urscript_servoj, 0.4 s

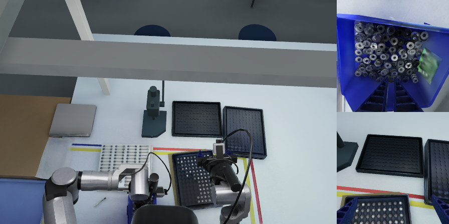R joints -12 -7 -6 -137 -13 87 -92, 443 -220 225, 80 11 -59, 14 -99 0, 103. L joints -64 41 -75 -111 72 87 80, 215 97 66, -20 3 -98, -95 -27 18, 10. Camera 80 -24 1280, 46 0 -89, 4 -100 2
servoj([-0.2020, -0.1301, -0.1041, -2.3941, -0.2297, 1.5214, -1.5999]) # right
rq_move(0) # right
servoj([-1.1229, 0.7215, -1.3115, -1.9401, 1.2587, 1.5129, 1.3964]) # left
rq_move(230) # left

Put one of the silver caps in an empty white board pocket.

servoj([-1.1806, 0.7519, -1.2110, -1.9300, 1.3257, 1.5559, 1.2315]) # left
rq_move(255) # left
